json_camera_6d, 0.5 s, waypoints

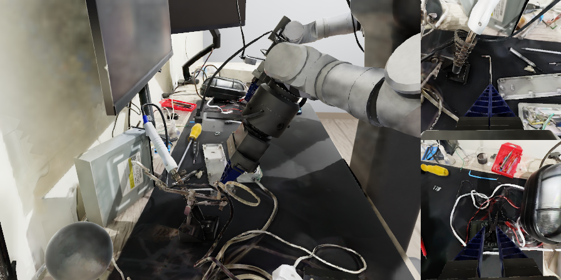R 141 -160 1218, -62 76 21, -17 -39 90, 28. L 21 97 678, -54 77 34, -1 -41 91, 3. Camera 406, -1 -91 -41
{"right": {"position": [0.141, -0.160, 1.218], "rotation": [-0.767, -0.522, -0.373, -0.171, -0.394, 0.903], "gripper": 0.028}, "left": {"position": [0.021, 0.097, 0.678], "rotation": [-0.844, -0.485, -0.229, -0.014, -0.406, 0.914], "gripper": 0.003}}

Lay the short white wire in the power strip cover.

{"right": {"position": [0.150, -0.152, 1.191], "rotation": [-0.782, -0.444, -0.438, -0.257, -0.411, 0.875], "gripper": 0.028}, "left": {"position": [0.061, 0.072, 0.699], "rotation": [-0.823, -0.565, -0.055, 0.217, -0.402, 0.890], "gripper": 0.000}}
